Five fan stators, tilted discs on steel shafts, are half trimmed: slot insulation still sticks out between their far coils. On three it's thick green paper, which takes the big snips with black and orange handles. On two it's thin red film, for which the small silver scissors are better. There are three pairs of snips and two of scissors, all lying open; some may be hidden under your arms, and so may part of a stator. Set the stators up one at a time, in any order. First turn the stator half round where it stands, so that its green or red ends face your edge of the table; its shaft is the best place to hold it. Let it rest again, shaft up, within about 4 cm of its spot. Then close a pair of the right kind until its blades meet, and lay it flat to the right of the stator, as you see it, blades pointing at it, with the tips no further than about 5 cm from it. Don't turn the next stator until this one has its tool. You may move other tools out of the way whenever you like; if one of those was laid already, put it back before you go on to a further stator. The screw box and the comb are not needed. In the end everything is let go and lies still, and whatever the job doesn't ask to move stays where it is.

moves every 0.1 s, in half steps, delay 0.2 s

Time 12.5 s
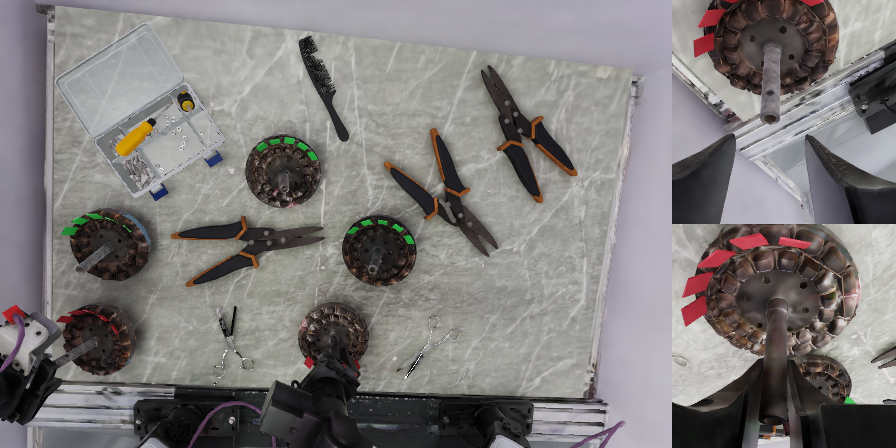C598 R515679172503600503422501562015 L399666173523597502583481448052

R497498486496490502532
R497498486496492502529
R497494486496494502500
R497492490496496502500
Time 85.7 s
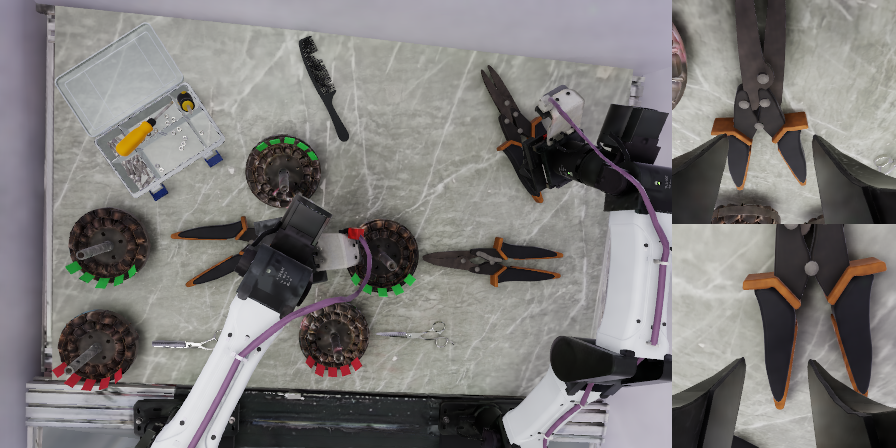C598 R609688259482594528586501552046 L493686219511599500518498402063

L534516521509500489500
L525508516507500491500
L521504510505500492500
L519500506503500494500
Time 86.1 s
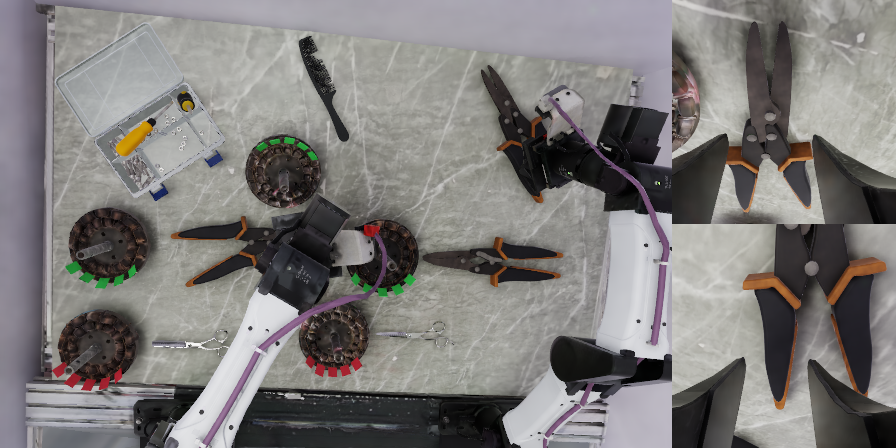C598 R609688259482594528586501552046 L496689220513599503518501402063

L516500505501502494500
L516500505501502494500
L516500505501502494500
L514498505501502494500
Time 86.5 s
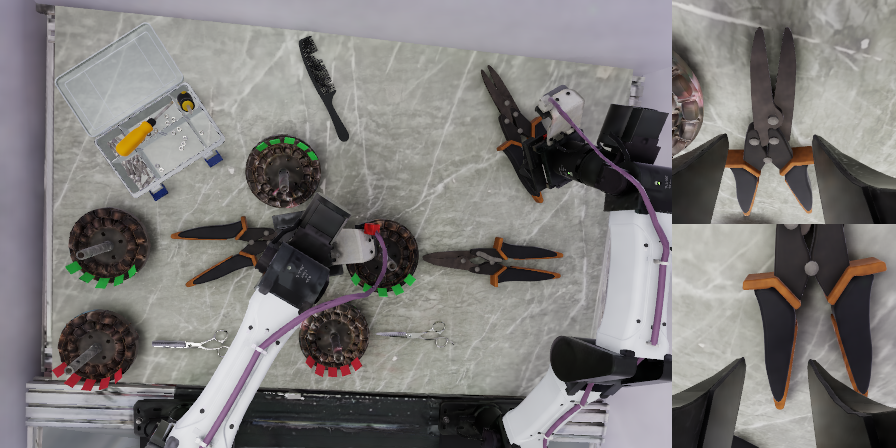C598 R609688259482594528586501552046 L496689221514599504519501402063

L512496505
L508496503
L504496504
L502496504
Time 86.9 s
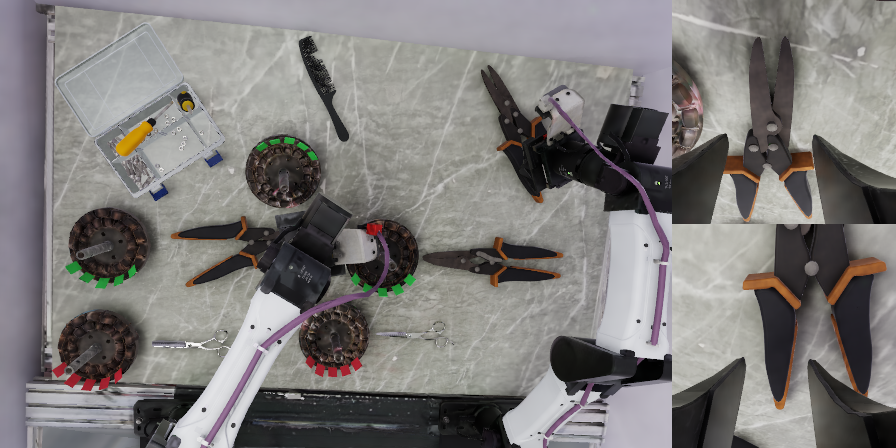C598 R609688259482594528586501552046 L498689221516599504518501402063

L500496504
L500496504
L500496504
L500496504
L500496504
L500496504
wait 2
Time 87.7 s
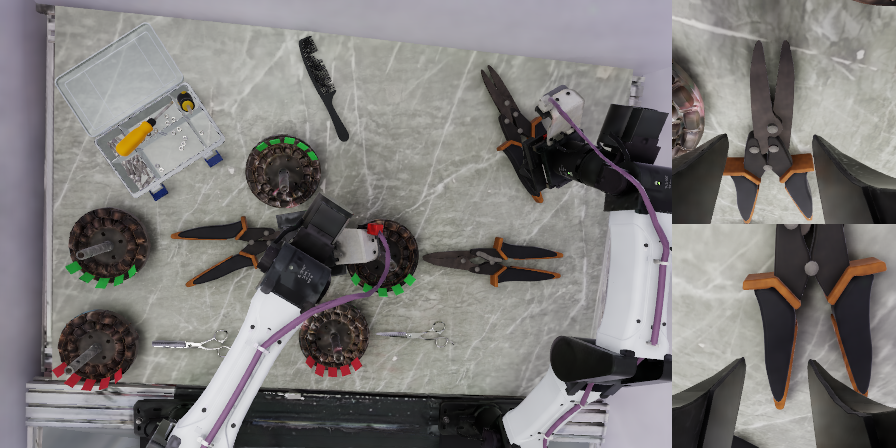C598 R609688259482594528586501552046 L498689221517599504518501402063

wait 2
L500512500
L502524500
L504546500
L504564498
L501566492
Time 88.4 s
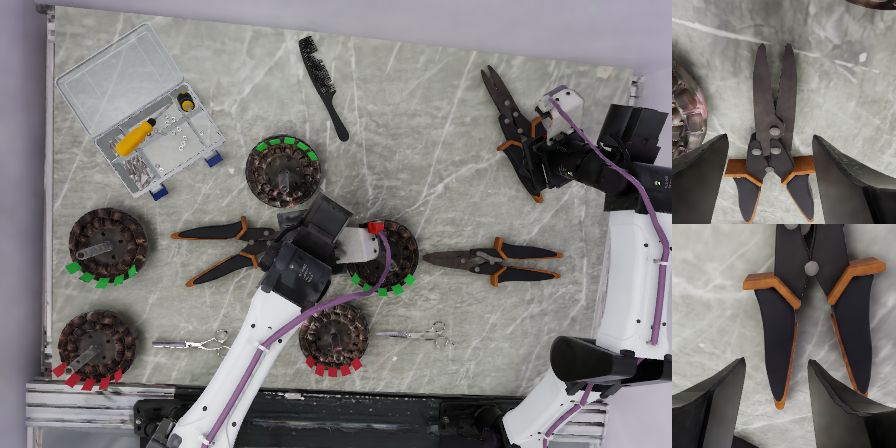C598 R609688259482594528586501552046 L499690222517598505518502402063

L499558490
L501544494
L501536494
L499534492
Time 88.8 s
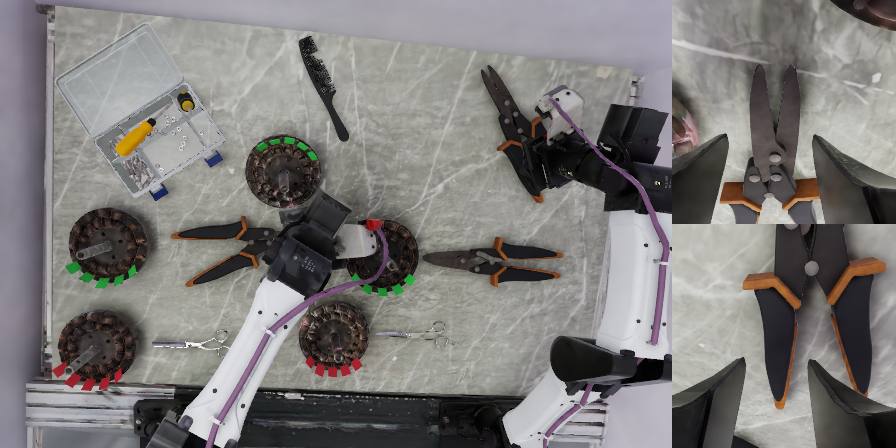C598 R609688259482594528586501552046 L499698222517598504518501402063

L497534488
L495528486
L495522486
L495518486
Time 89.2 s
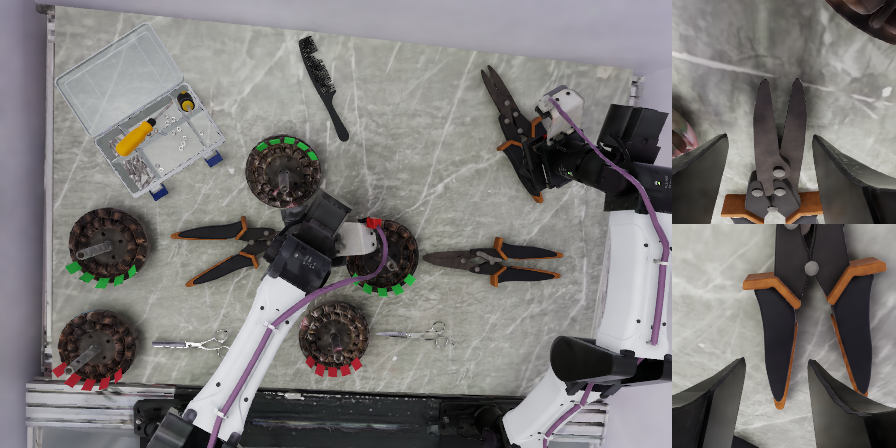C598 R609688259482594528586501552046 L500700223518598506518502402063

L495516486
L495516484
L495516484
L495514486
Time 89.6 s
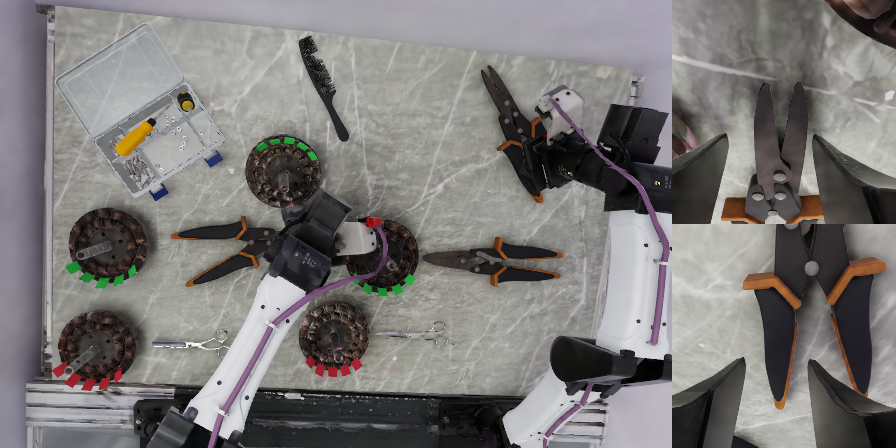C598 R609688259482594528586501552046 L500701223518598506518503402063

L497508492
hold
hold
hold
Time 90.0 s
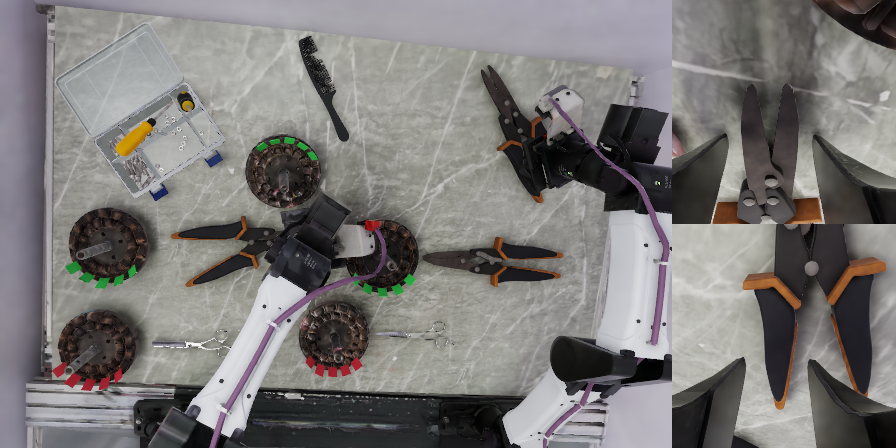C598 R609688259482594528586501552046 L499702221517599504517501402063

L498498498500500500484
L498496498500500500484
L498496500500500500460
L498496500500500500460
L498496500502502502460
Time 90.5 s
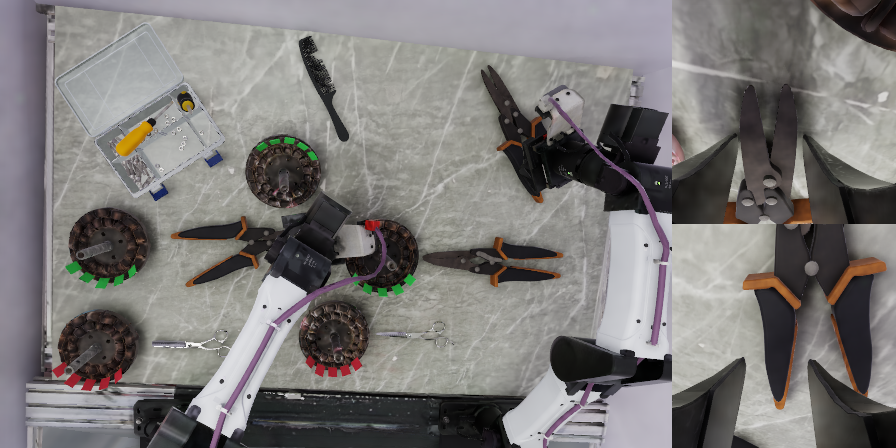C598 R609688259482594528586501552046 L499702221517599504518501402040

L496496498500502502467
L496496498500502502467
L496496498500502502468
L496492498500502502514
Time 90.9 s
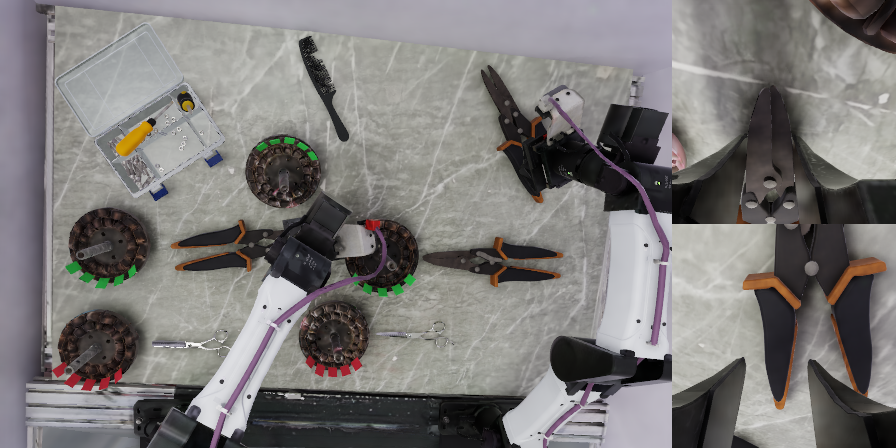C598 R609688259482594528586501552046 L499702221517598504518501402034

L496486498
L494472499500502502537
L492458497500502502526
L484448499502502500517
L478438504
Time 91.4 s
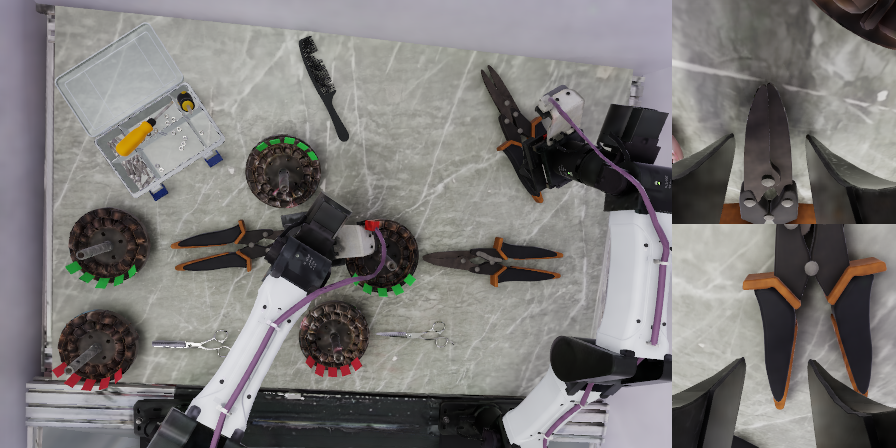C598 R609688259482594528586501552046 L498702220515599502518499402070

L452446506506500497500
L428458502508500495500
L402482498506500497500
L392502499506500497500
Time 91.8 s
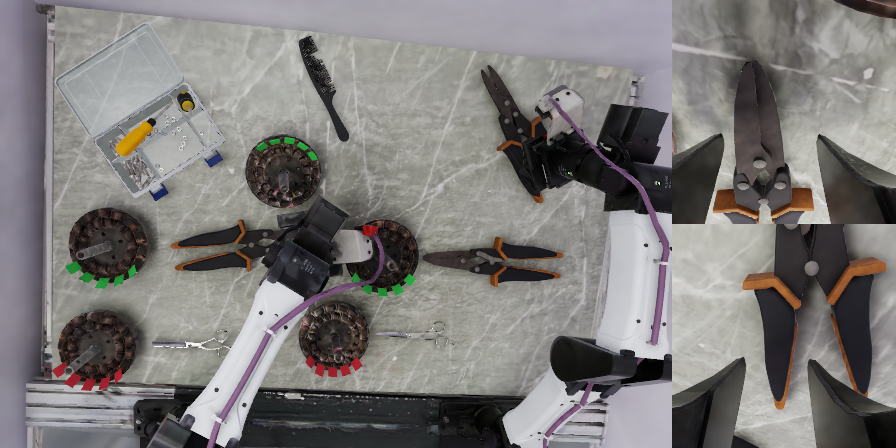C598 R609688259482594528586501552046 L492699217514599501518499402070

L422504509508502495500
L449500512509504493500
L482488520511506493500
L494486519509504493500
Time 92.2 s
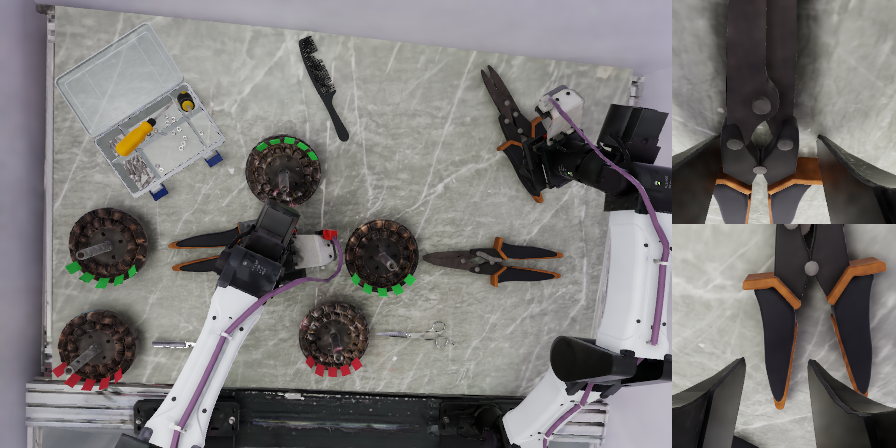C598 R609688259482594528586501552046 L479702215513599500519497402070

L498484518507502493500
L499484516507500493500
L499484516507500493500
L499484514506500495500
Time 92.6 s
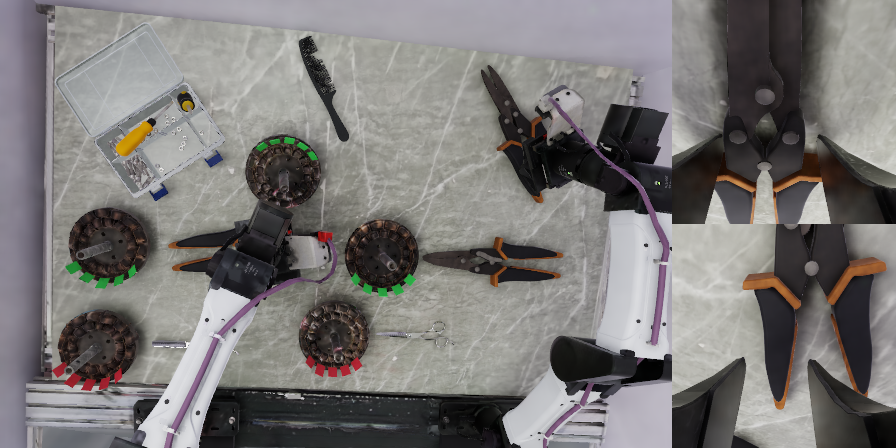C598 R609688259482594528586501552046 L478702216514599501517499401070

L491488511506500495500
L485490507504500496500
L484496503504500496488
L484500499502500498488
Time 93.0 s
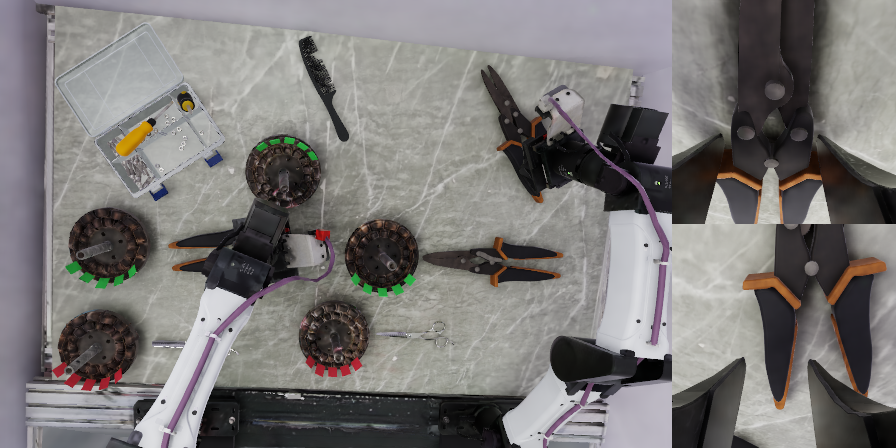C598 R609688259482594528586501552046 L477701217515599503517500402070

L488502497500500500473
L490502497500500500481
L494498501502500500460
L494500501502500500460
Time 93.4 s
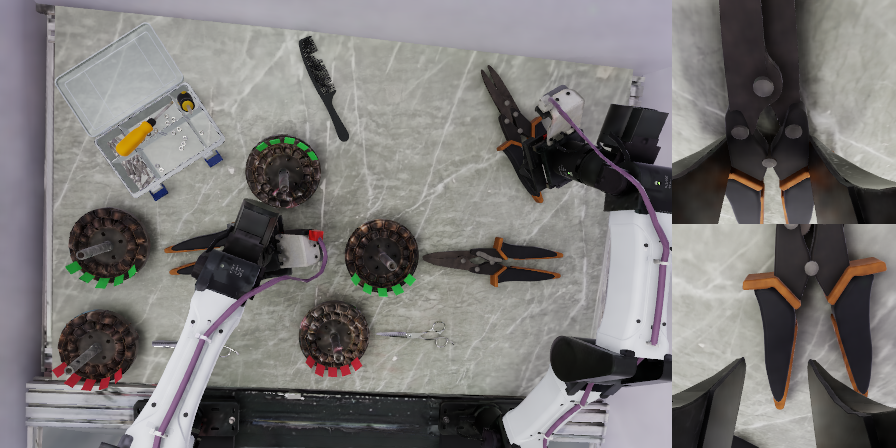C598 R609688259482594528586501552046 L475702217516599503517501402055

L496498500502500500460
hold
hold
L498478502
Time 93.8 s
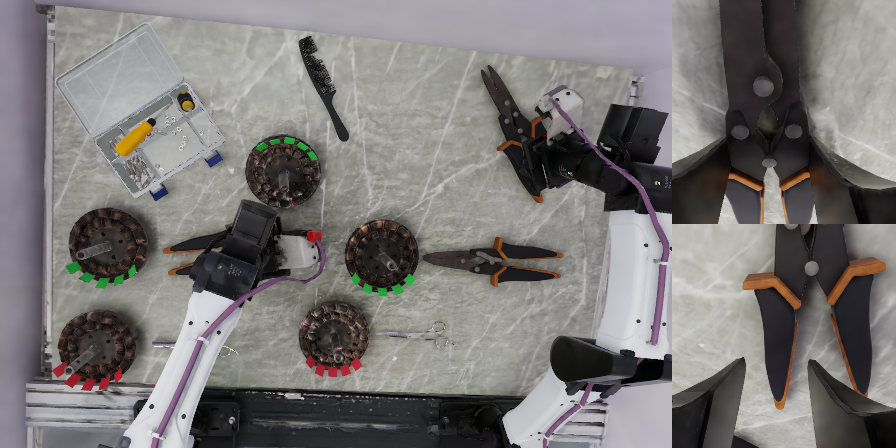C598 R609688259482594528586501552046 L475702217516599503517501402055

L498458502
L500460502
L500460504
L503462508
L503464512
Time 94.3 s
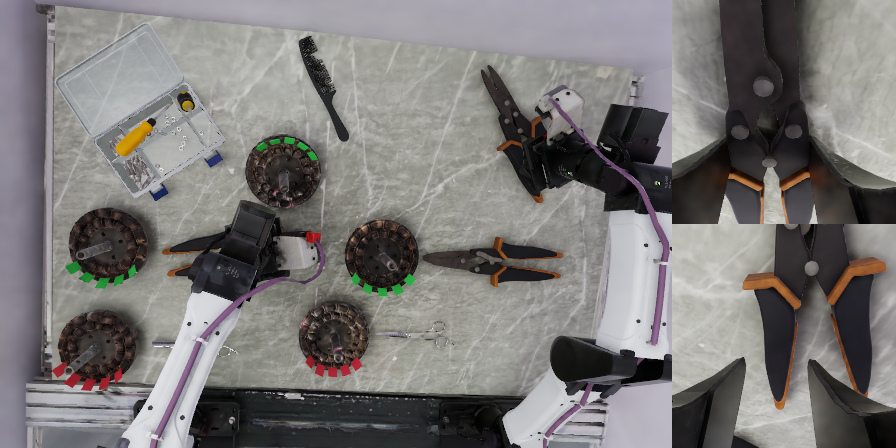C598 R609688259482594528586501552046 L474701216517599502517499401055

L503464514
L503464514
L503466514506500501490
L501474514
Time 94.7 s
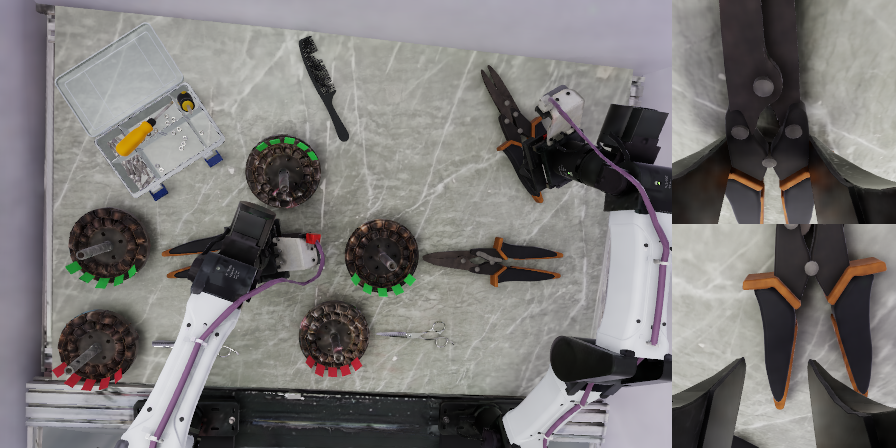C598 R609688259482594528586501552046 L474700215517599502517499401055

L501488508
hold
L498506496
L498506496
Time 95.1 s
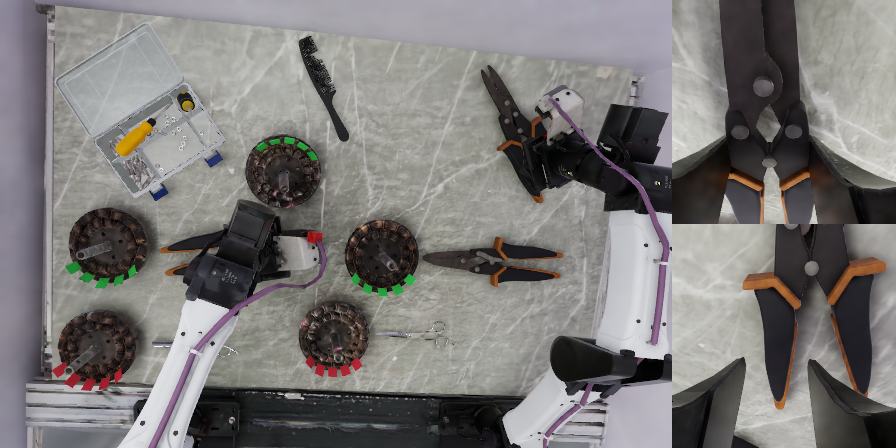C598 R609688259482594528586501552046 L475696218518598505517502402055

L498506498
L498506500
L500506500
L500506500
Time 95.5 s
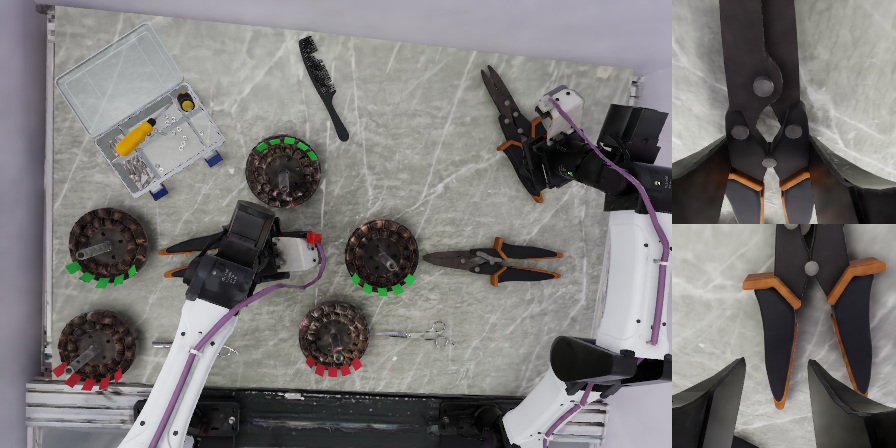C598 R609688259482594528586501552046 L475696217517599504517501402055

L500506500
L500506500
L500506500
L500506500
L500506500
L500506500
L500506498
L500506498
L500506498
L500506496
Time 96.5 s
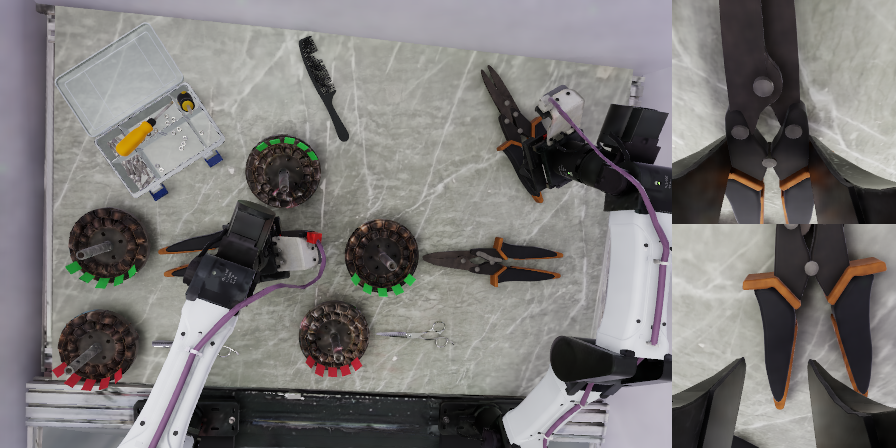C598 R609688259482594528586501552046 L475696217517598504517502402055

L500506496
L498492496
L498478496498498500490
L497462492496484500490
L495448492496470500490
L493436489494434501490
L489428485494406503490
L484426479494378503490
L480424476494360503490
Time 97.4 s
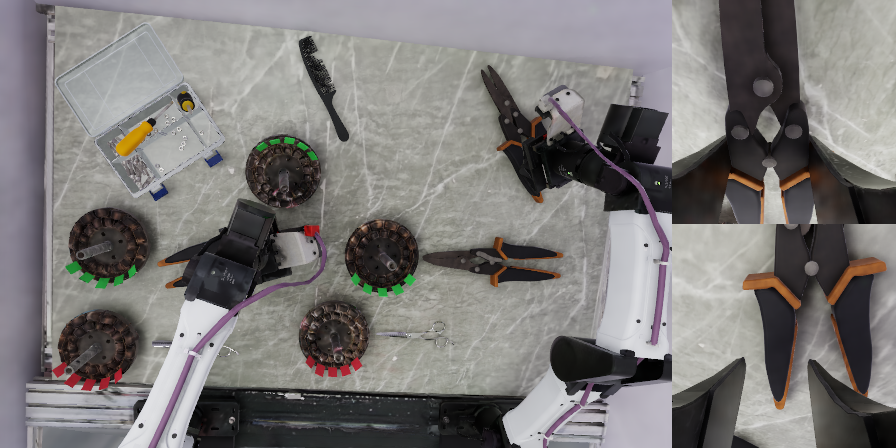C598 R609688259482594528586501552046 L475693216514599504538498407055

L476430478496352502490
L478436482498350502490
L483456489498350502490
L488474495498348502490
